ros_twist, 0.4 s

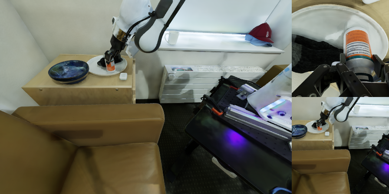R 704 314 48, 48 22 -85, -42 91 0, 49. Camera 157 572 353, 47 -50 -72, -69 -73 5

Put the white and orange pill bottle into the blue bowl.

twist: {linear: {x: 0.012, y: 0.076, z: 0.155}, angular: {x: 0.03, y: -0.05, z: 0.14}}
gripper: {position: 0.009}
